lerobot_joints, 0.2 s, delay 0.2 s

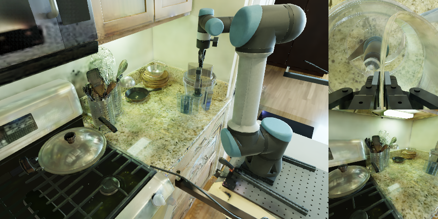R joints -222 -79 93 -104 -90 115, 508 -276 245, 0 0 -100, -39 92 0, 4. Camera -47 757 755, 51 -63 -59, -78 -63 0
{"j1.pos": -222.0, "j2.pos": -78.8, "j3.pos": 92.7, "j4.pos": -103.6, "j5.pos": -89.9, "j6.pos": 114.8, "grip.pos": 5}

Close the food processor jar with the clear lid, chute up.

{"j1.pos": -221.9, "j2.pos": -78.0, "j3.pos": 95.4, "j4.pos": -107.2, "j5.pos": -89.9, "j6.pos": 114.9, "grip.pos": 0}
